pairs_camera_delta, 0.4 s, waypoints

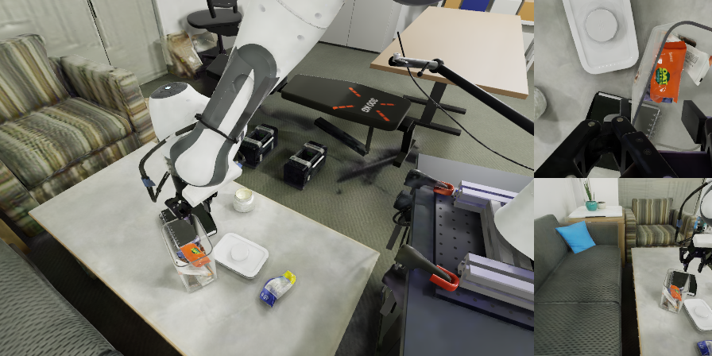R -177 95 744, 1 74 67, -69 49 -54, 52. Camera 777, 0 -75 -66

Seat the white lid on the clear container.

position x=+101 y=+38 z=+36 rotation rx=-0.7 ry=-16.4 rz=-14.1 grip=+19
